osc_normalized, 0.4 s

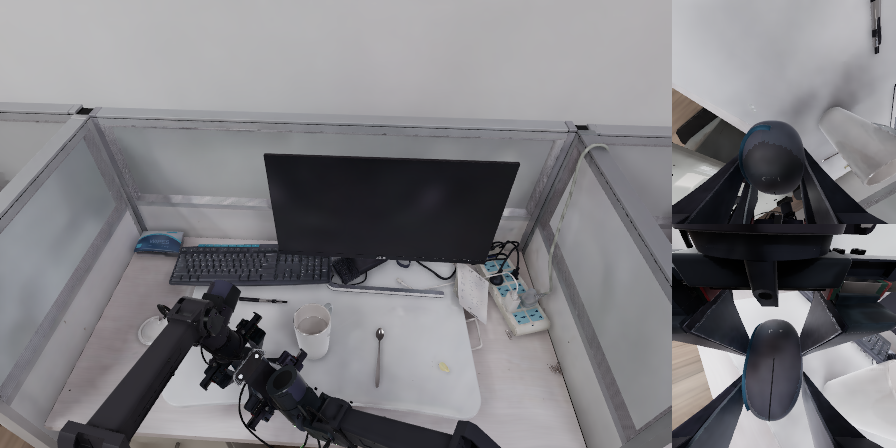R 276 199 151, 57 65 -50, 82 -50 27, 58. L 295 232 156, 15 -24 -96, 83 -49 25, 60. Camera -114 0 1009, 70 7 -71, 11 -99 0

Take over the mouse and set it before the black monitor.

[0.004, -0.004, 0.000, -0.005, -0.002, -0.005, 0.61, 0.004, 0.002, 0.002, 0.001, -0.005, 0.001, -1.00]
